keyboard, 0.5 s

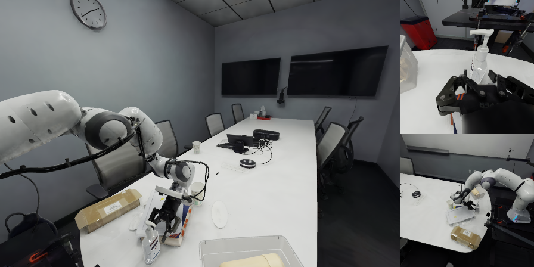R -192 586 514, -37 51 -78, -91 -2 42, 67. Camera 662, -1 28 96, 100 2 0

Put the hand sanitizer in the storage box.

-
